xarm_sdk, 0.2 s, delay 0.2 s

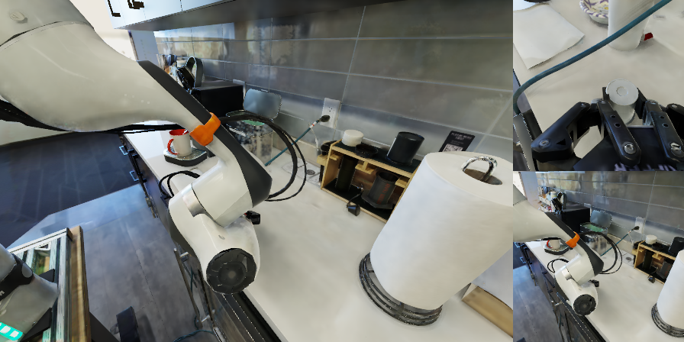R 525 -130 49, 45 72 -53, 85 -53 0, 35. Camera 303 -507 487, 53 65 -54, 78 -62 1
arm.set_servo_cartesian([525.3, -129.9, 49.3, -179.5, -57.9, 57.3])
arm.set_gripper_position(334)

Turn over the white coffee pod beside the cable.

arm.set_servo_cartesian([528.6, -159.9, 56.9, -184.4, -38.1, 64.7])
arm.set_gripper_position(0)
